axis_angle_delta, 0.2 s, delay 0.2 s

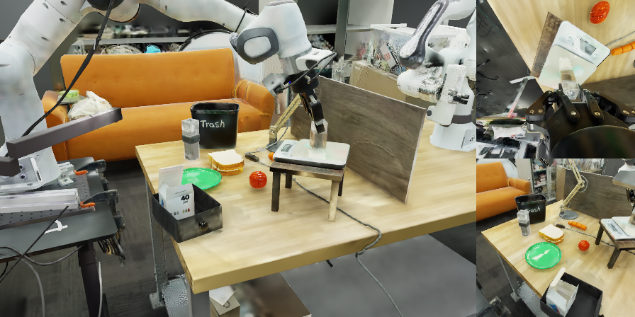R 745 -357 241, 32 -11 -94, 33 94 0, 38. Camera 103 -1239 576, 38 84 -38, 91 -41 0

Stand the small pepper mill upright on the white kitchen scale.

position: 0.7 -0.2 -0.6; rotation: -0.38 0.87 -0.32 0.6; gripper: 5.8
